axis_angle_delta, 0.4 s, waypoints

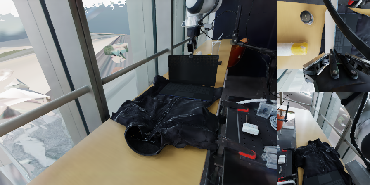R 579 -325 207, -1 8 -100, -8 99 8, 7. Camera 347 563 407, 55 -72 -44, -82 -56 -10

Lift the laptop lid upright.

position: -0.1 0.0 1.5; rotation: 0.17 0.01 -0.99 0.6; gripper: 4.8
